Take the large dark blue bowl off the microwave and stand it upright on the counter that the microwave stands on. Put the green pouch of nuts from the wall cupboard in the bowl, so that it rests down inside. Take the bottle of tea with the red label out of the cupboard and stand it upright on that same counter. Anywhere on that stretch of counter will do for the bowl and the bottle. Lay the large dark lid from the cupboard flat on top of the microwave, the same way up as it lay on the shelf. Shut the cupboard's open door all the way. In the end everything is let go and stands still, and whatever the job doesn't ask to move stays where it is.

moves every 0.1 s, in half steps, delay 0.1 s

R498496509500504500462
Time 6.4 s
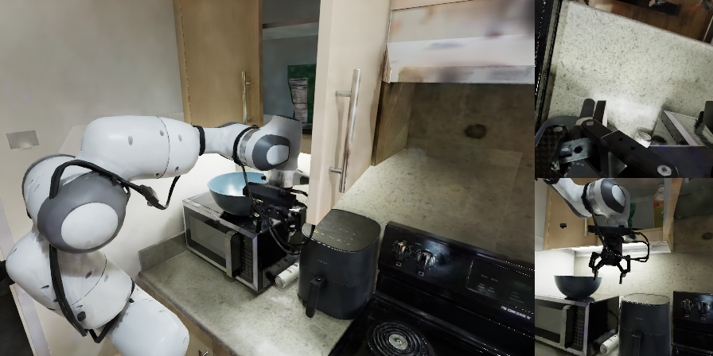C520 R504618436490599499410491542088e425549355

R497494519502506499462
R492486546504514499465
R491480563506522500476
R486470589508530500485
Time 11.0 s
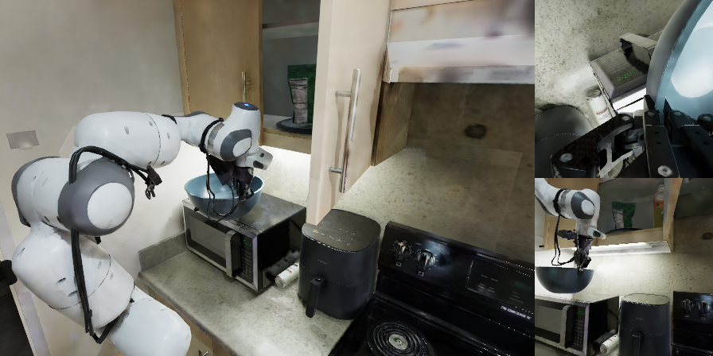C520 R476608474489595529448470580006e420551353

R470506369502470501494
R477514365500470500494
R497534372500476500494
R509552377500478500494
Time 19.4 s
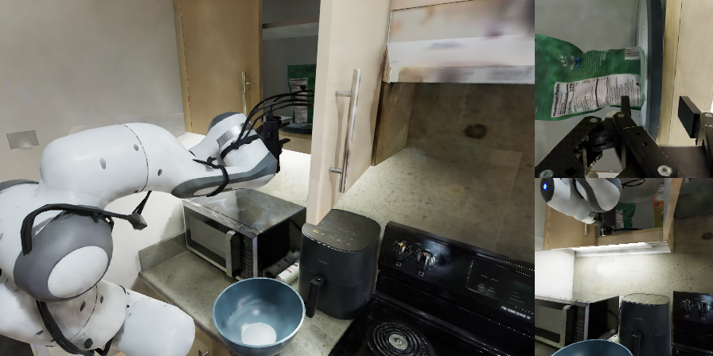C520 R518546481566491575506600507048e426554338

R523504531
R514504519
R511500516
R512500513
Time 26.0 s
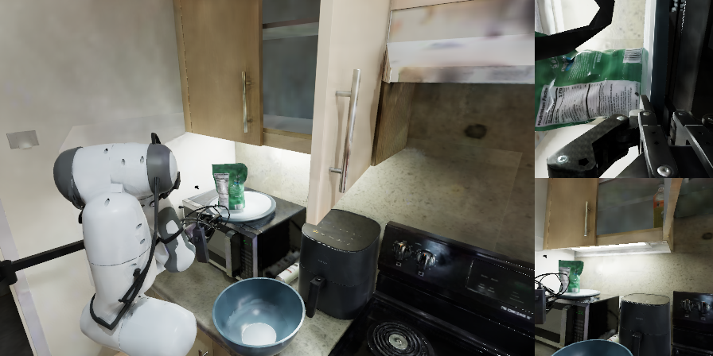C520 R454638513558488581507599510013e428549389

R497504513
R497506511
R496502509
R496498509
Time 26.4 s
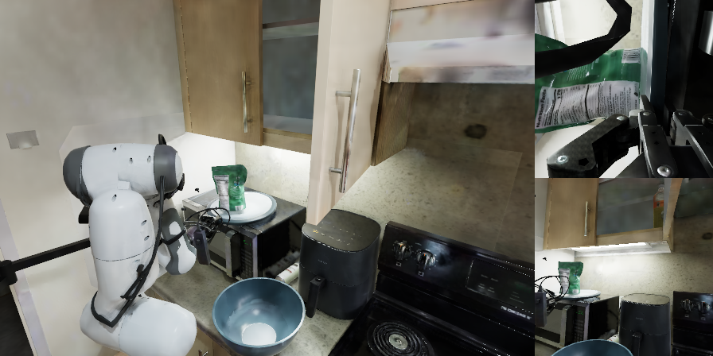C520 R454639513558487581508599510013e429550392

R496498509
R496498509
R496498509
R496498509
R496498507
R497498503
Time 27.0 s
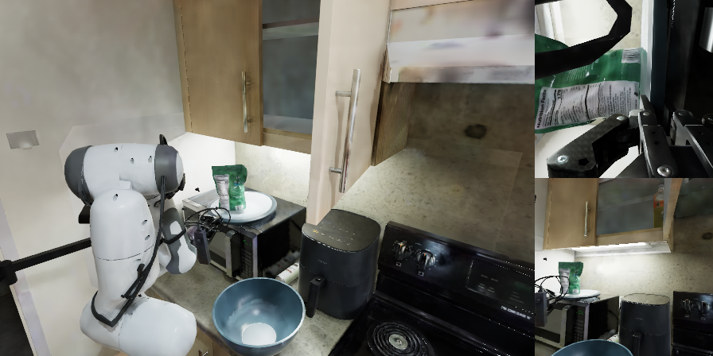C520 R454639514557487581507599511013e429550392

hold
hold
R498498501500498500530
R498498501500500500530
R500498500500500500528
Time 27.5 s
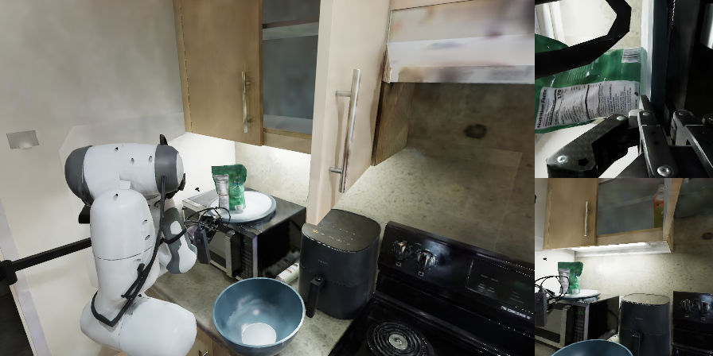C520 R453639515557487581507599511023e429550392

R503498497500502500519
R501500498500500500510
hold
hold
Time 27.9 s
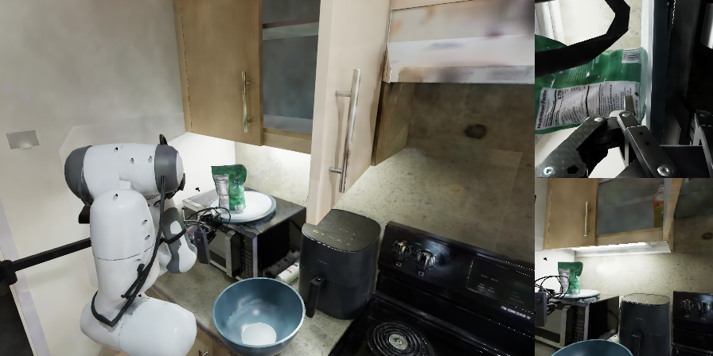C520 R454639514557487581507599511042e429550392

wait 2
R493500490498500501500
R486500479
R471498456494502500500
R463498442491502498500
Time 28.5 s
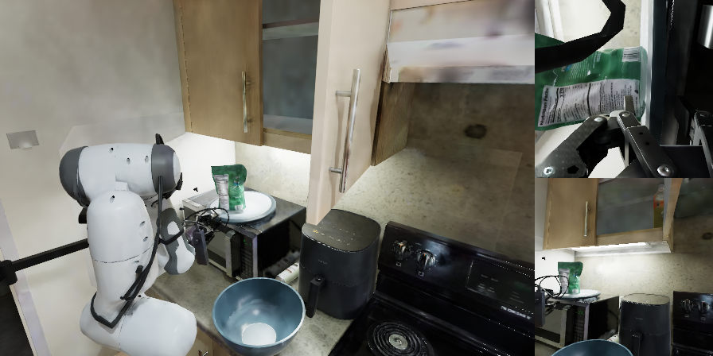C520 R451639510557489581507599508042e427549387

R482476451488510493518
R508456469487520489518
R531436491486530485515
R541426497482536480505
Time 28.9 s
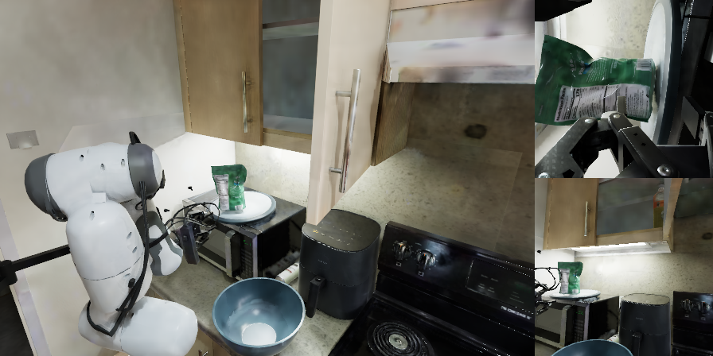C520 R451631503567491574516599498060e423548376

R549418497481540476500
R551418496479540477500
R549416499477540477500
R548412501478540479500
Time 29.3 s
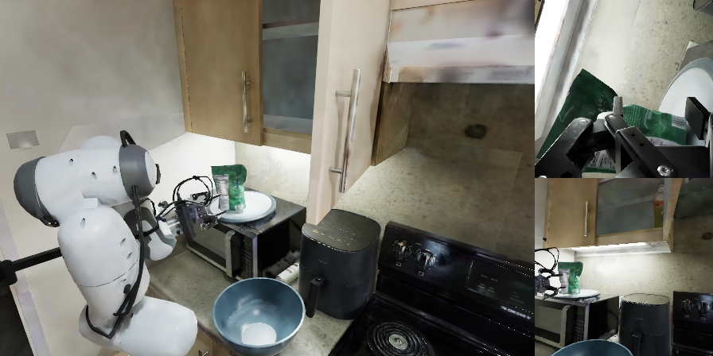C520 R463612502584487553530592476060e423548372

R543408511469534486500
R537412521461530494500
R522422533457516510500
R504440538456506521500
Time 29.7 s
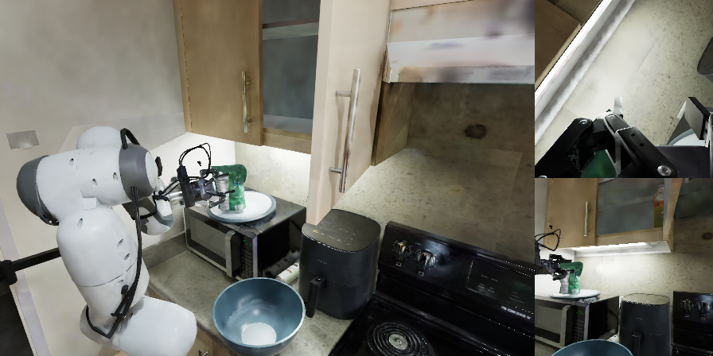C520 R471593505593495537526580446060e423548372

R488462539459494530500
R482474538464490535500
R476488540467486538500
R478492539468486540500
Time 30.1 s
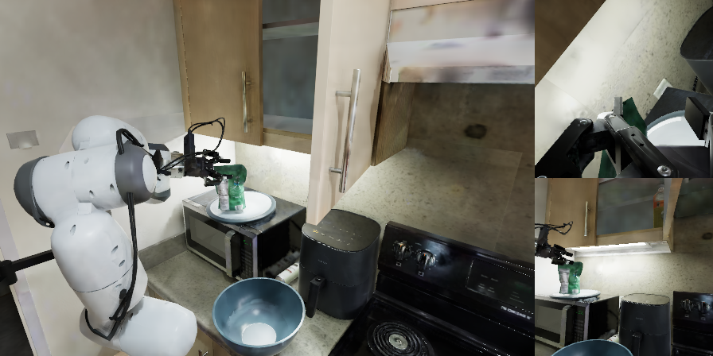C520 R467586513587527541513567427060e425547370

R472498541470484540500
R472496541470484540500
R470498540470484540500
R470494540470484540500
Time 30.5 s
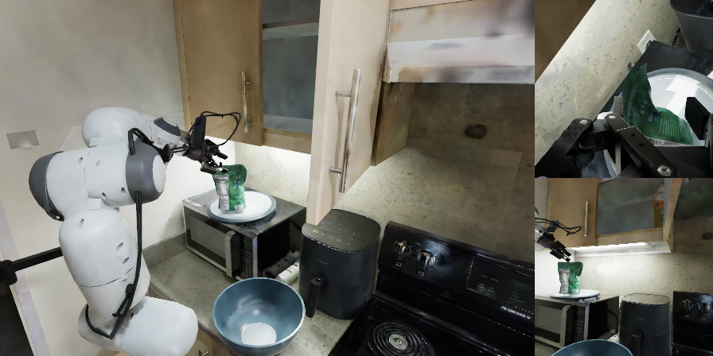C520 R461585521569560541505553415060e428547375

R474496534474488532500
R477498529478490527500
R485500519486492518500
R491498511491496513500
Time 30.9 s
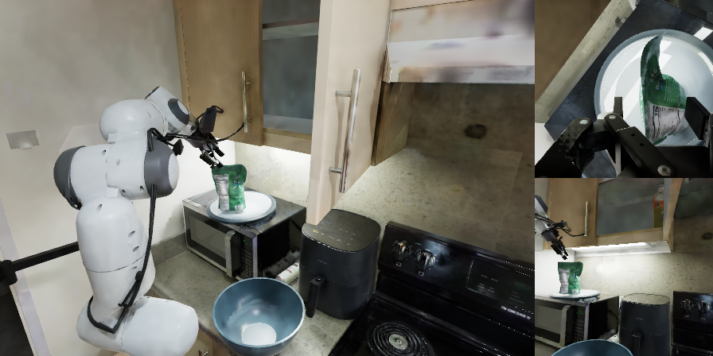C520 R457584527552578536503540408060e431548384

R495502504495498505500
R495504504
R497504503
R499504502
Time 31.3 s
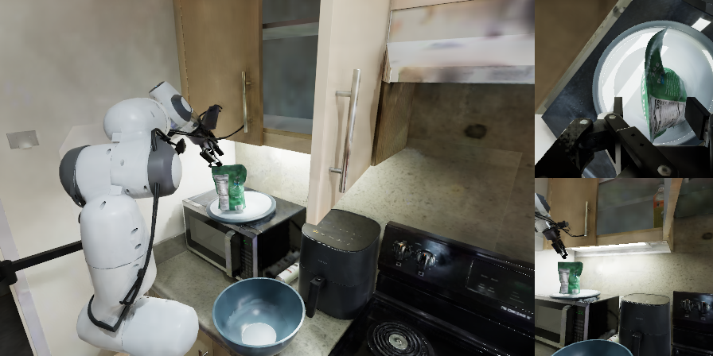C520 R456584528550579535503539408060e431548386

R499504502
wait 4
R501504502
R501508504
R505520509
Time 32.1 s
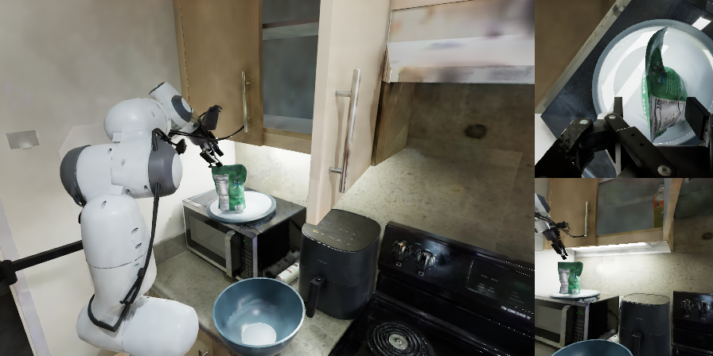C520 R456585528550580534503538408060e431548387

R508530512
R511542518501502498500
R512546520
R509542518
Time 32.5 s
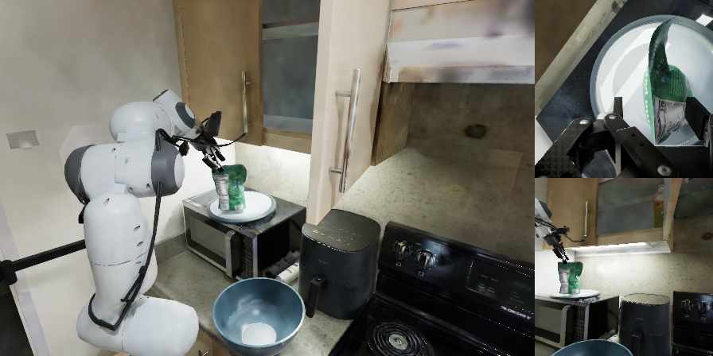C520 R458593531551579534503538408060e432549389

R510532514500502500500
R508518506
R504512505
R502504501502502499460
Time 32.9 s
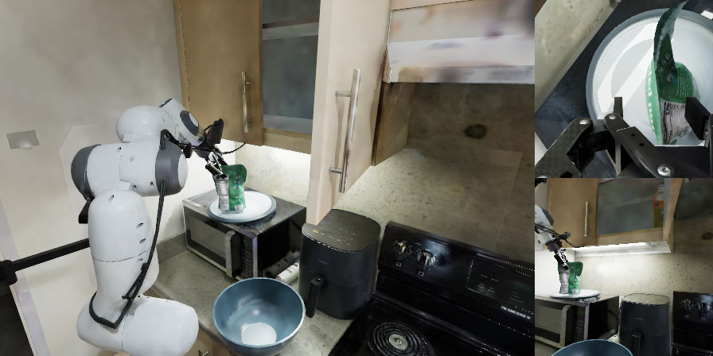C520 R459598534551580533502538407060e433550391

R502502499502502499460
R502500499499500498460
R502500499499500498460
R500500500500500500463
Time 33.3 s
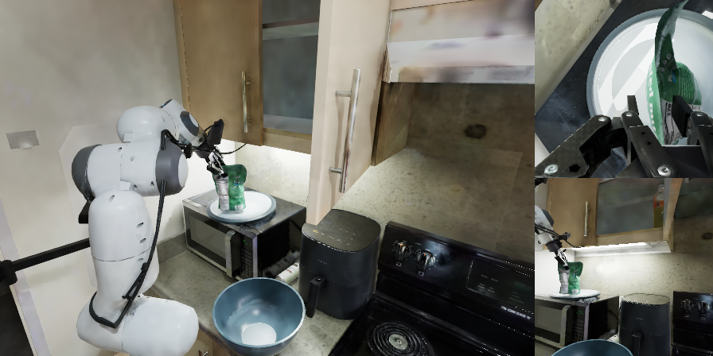C520 R460599534551579533502538407027e433550392

R500498500500500500473
R500500500500500500483
R500500500500500500491
R500502500500500500493
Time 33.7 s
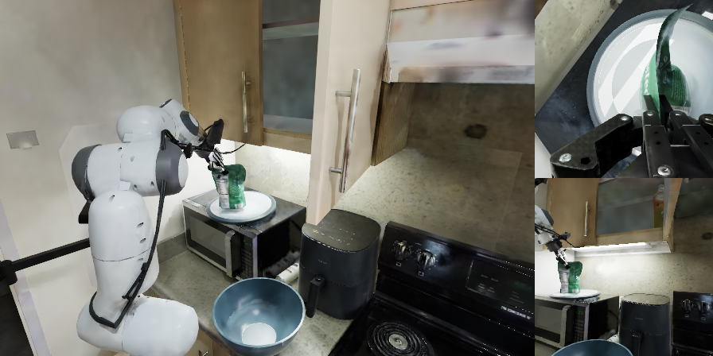C520 R460598534551579533501538408007e433550392

R500502500500500500493
R498494494500500500493
R495486491
R490464478
R486444466
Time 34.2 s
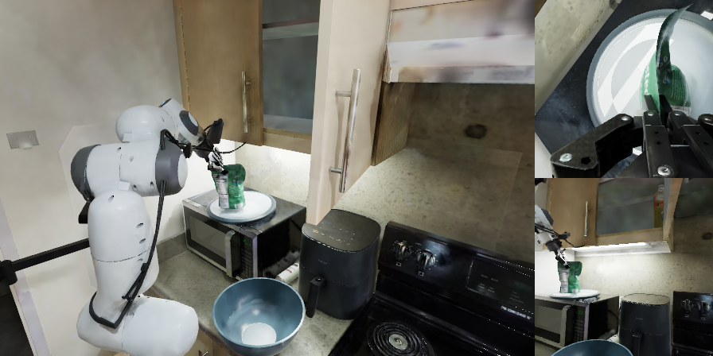C520 R459596532551579533501538408007e432549389

R496444435499512502494
R508460409497524503494
R521478384495534504494
R526488370495540505494
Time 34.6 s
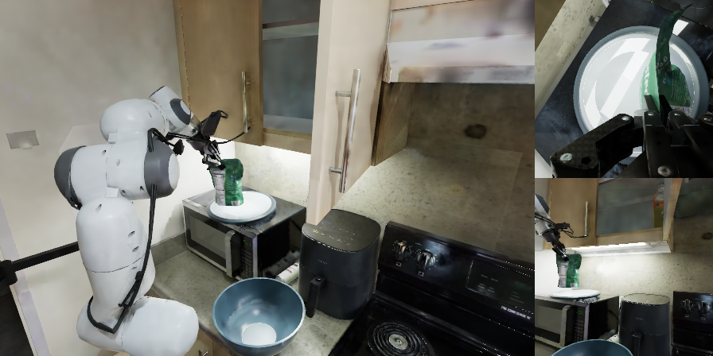C520 R460588514554581523485536408006e430548380

R532500364496544507494
R534508370495546505494
R538532383495548505494
R539548396495548504494
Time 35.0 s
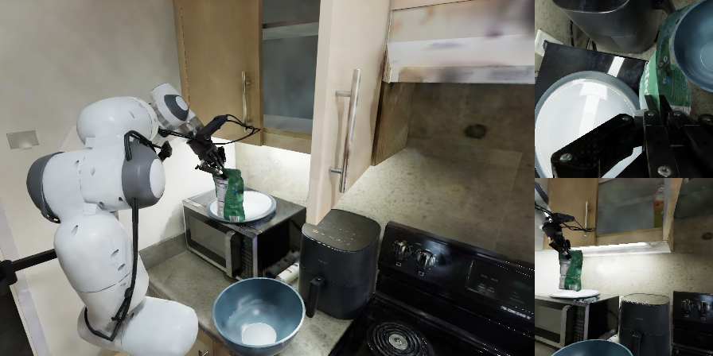C520 R467591486554584500451531418006e428547368

R542566411497548503494
R541572416498548501494
R541584424498548501494
R544590427496548501494
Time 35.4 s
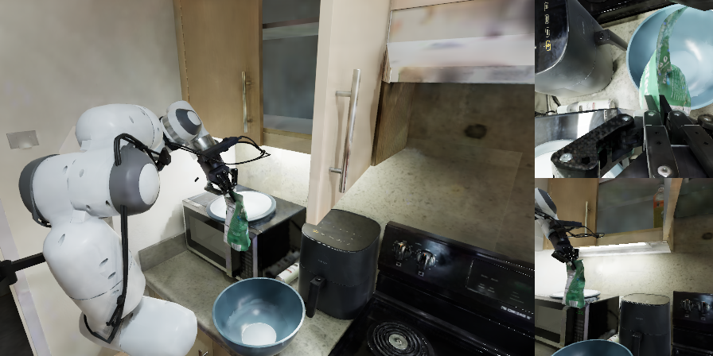C520 R477607468549584478424529441006e428547366

R543598438496548501495
R544600444498548501495
R543604446498548501495
R545604446498548501495
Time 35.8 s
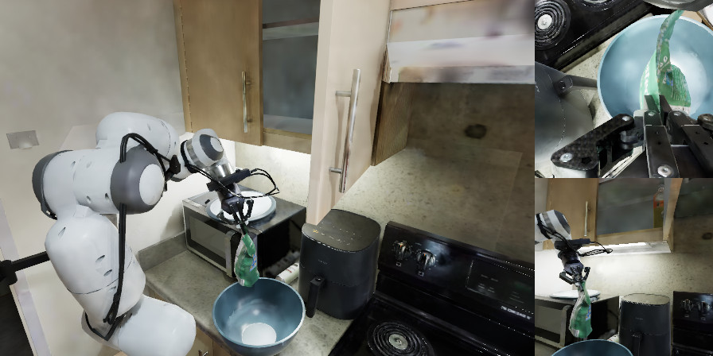C520 R486630454537583459408527473006e430547370

R540604451498546499495
R539604454498544499495
R530594465500532500495
R523584477501522502495
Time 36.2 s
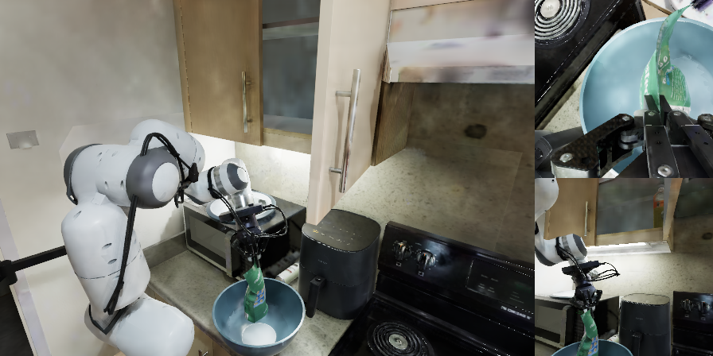C520 R495653443522582447404527503006e435547379

R507570490500510500495
R503562497
R503548503
R502538501
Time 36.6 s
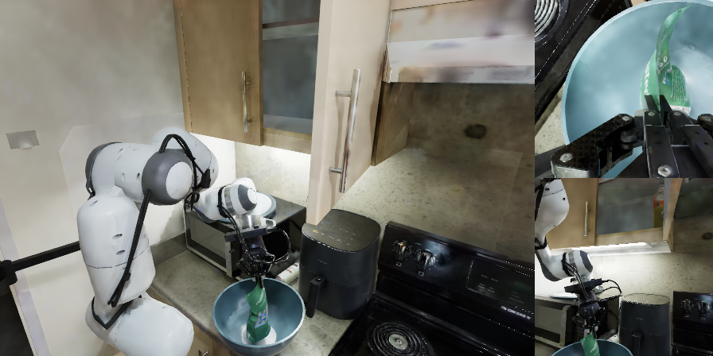C520 R496667442519582446404527507006e439548385

R502522501
R502512501
hold
hold
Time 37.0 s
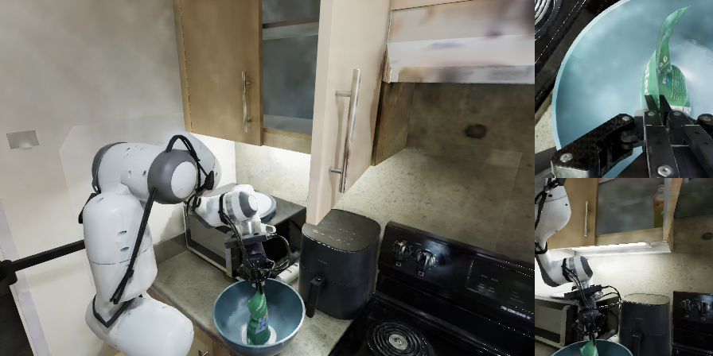C520 R496670442519582446404527507006e440549387

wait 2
R502502501500500500540
R501502502500500500540
R501500502500502500540
R498496499500502500530
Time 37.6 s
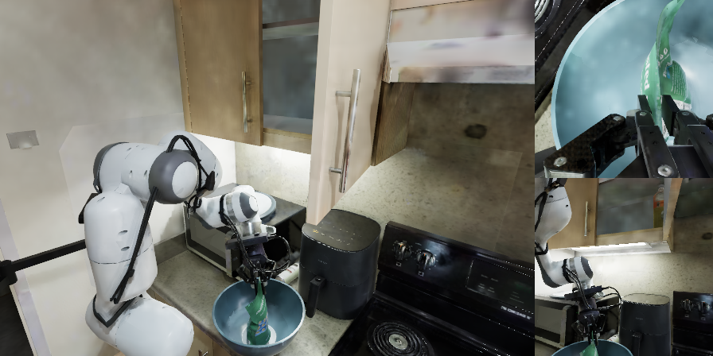C520 R496671442519582446404528508027e441549387

R499494498500500500521
R498498499500500500512
hold
hold
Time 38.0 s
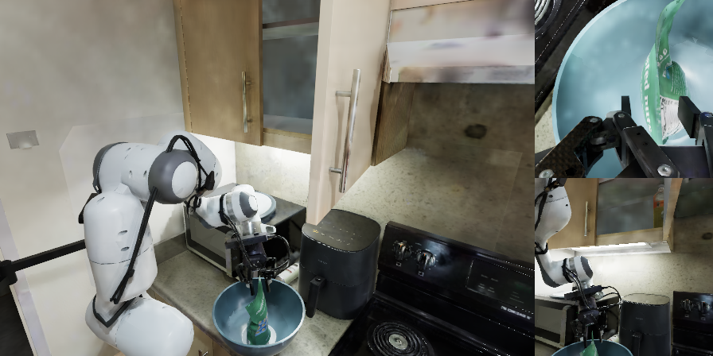C520 R496670442519582446404528508048e440549387

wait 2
R499488502
R497476505504500499500
R496444514507500496500
R494422516509500493500
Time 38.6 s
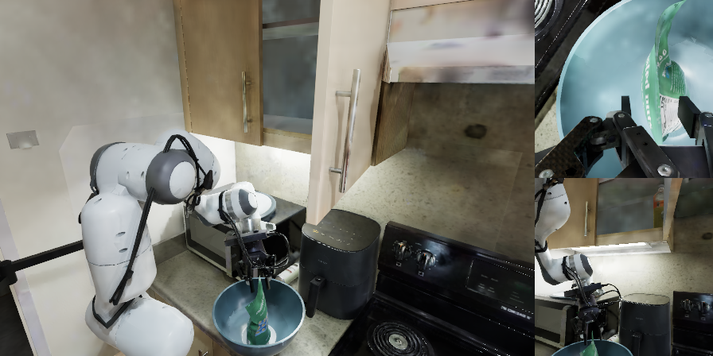C520 R496665443520583449405529509048e438548383

R509394518517506485500
R526380520526512480500
R542374517532514474500
R548376516534516472500
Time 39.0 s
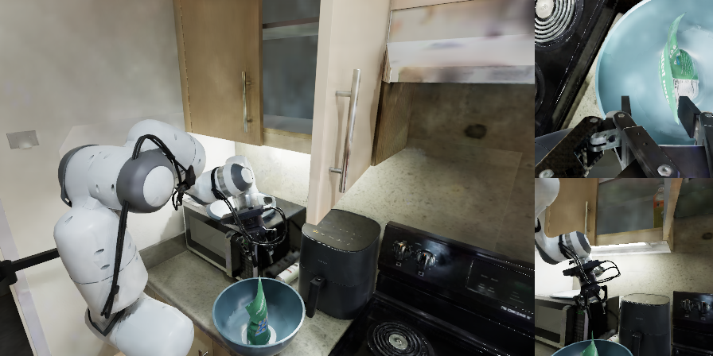C520 R501640448529588463411539523048e432547370

R549382519534516472500
R551380519534516472500
R551376519536514471500
R549376519536514471500
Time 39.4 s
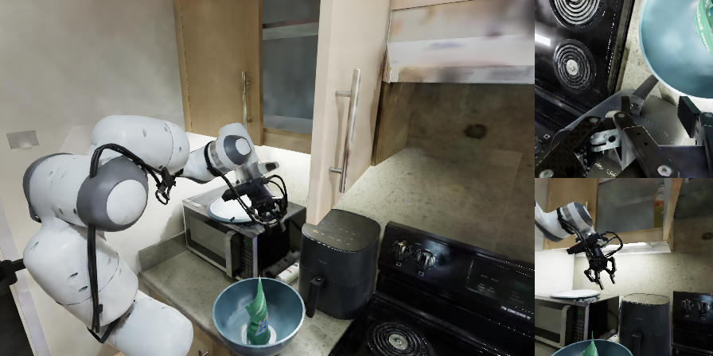C520 R511613453545587482425548545048e426548359

R549376519533514470500
R548378522533512470500
R544376523533510470500
R543374519534508467500e471506494
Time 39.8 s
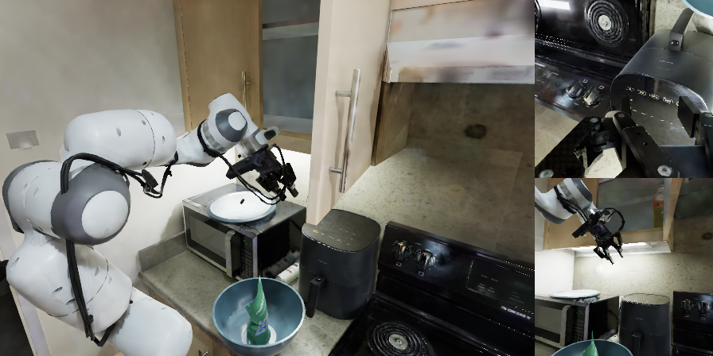C520 R521585457563578500441548565048e422550354

R543372521533508468500e473504501
R542376524532506466500
R542372524532506466500
R540372524532504466500
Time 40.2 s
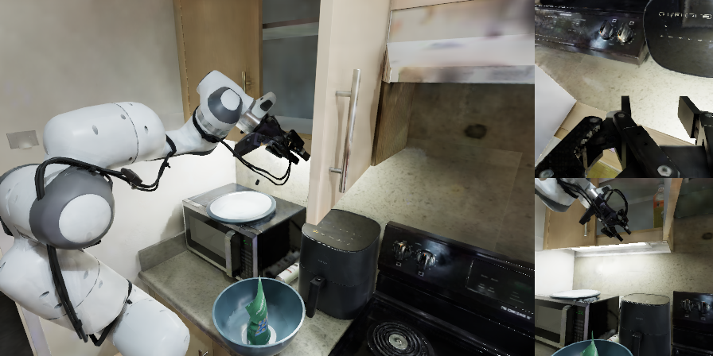C520 R530557462580558514456542579048e418550353

R540372524532504466500
R541372526532502466500
R539372528530502465500
R539368527531502462500
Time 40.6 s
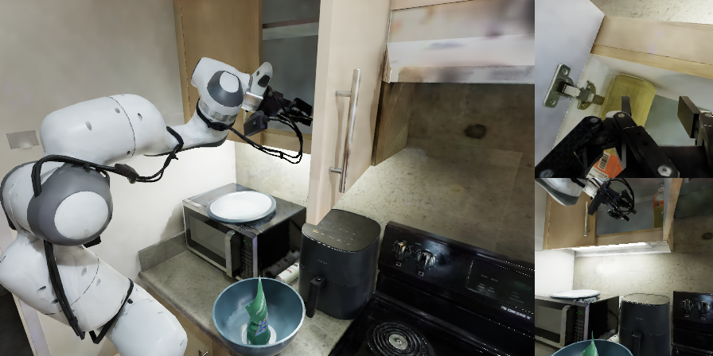C520 R538529466592532524466530589048e418550357

R537368527531502462500
R539370527531502464500
R545372529530502465500
R552372531530502465500
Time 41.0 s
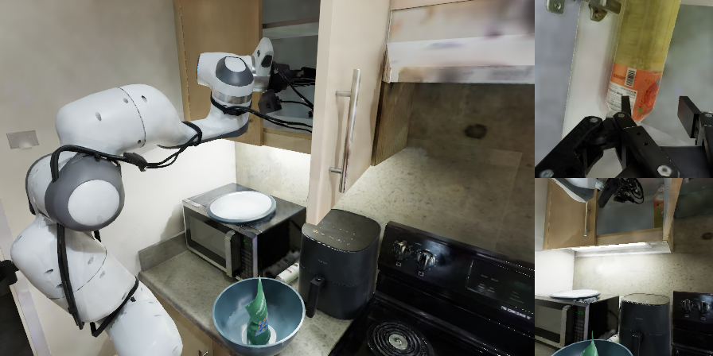C520 R545501471596500526474516595048e424548366

R571396532525502472500
R585416530523502477500
R585446528516502483500
R580460525511502487500
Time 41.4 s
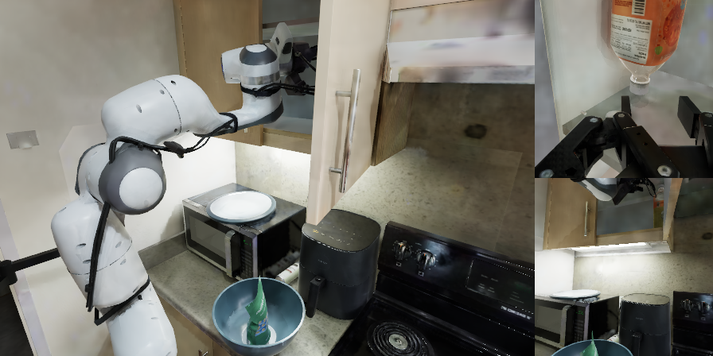C520 R562483476595479523477504597048e437548378

R561474518509500493500
R550476515507500494500
R532486510
R521490507
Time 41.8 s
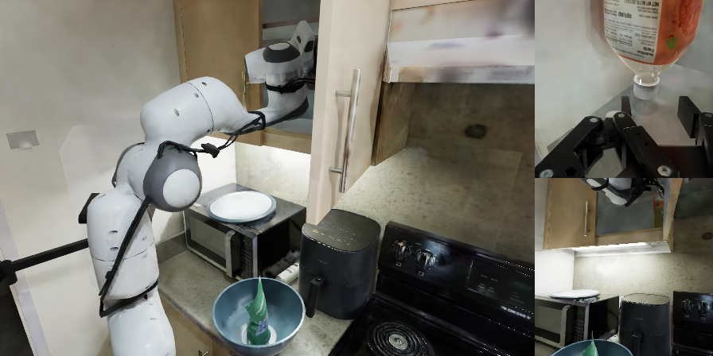C520 R573479479594475521478500598048e448550385

R507496504
hold
R503502503
R503502503
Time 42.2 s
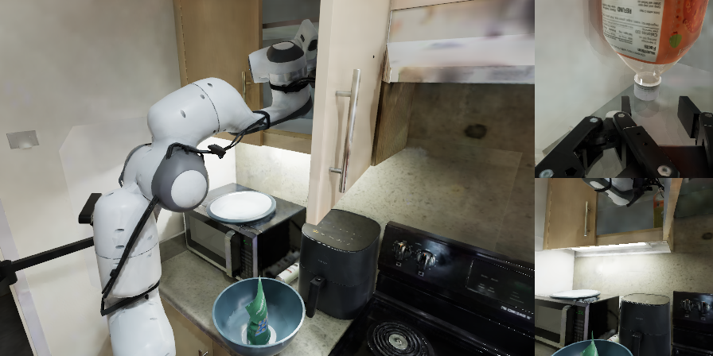C520 R573478479594474521478500598048e450550387

hold
hold
hold
hold
